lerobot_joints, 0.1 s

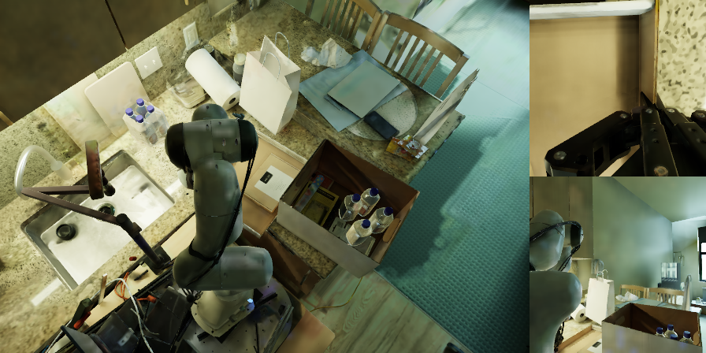R joints 43 35 9 -133 -26 166 73, 275 397 163, 0 -2 -100, -6 100 -2, 3. Camera -88 -205 1489, 35 30 -89, 66 -75 1
{"j1.pos": 42.6, "j2.pos": 35.4, "j3.pos": 8.9, "j4.pos": -133.2, "j5.pos": -26.4, "j6.pos": 166.4, "j7.pos": 72.9, "grip.pos": 4}

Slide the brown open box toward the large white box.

{"j1.pos": 42.4, "j2.pos": 34.3, "j3.pos": 8.2, "j4.pos": -134.9, "j5.pos": -26.6, "j6.pos": 168.4, "j7.pos": 73.3, "grip.pos": 0}
